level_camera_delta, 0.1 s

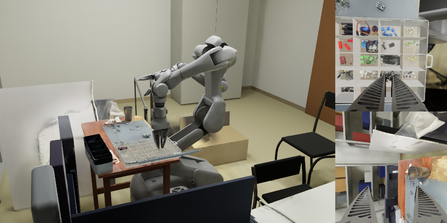R -185 568 2057, -87 38 -32, 34 93 15, 119. L -42 755 1502, 1 100 0, 91 -1 40, 15. Camera 809, 0 34 94, 100 0 0

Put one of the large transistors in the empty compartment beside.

L486470522501496502501
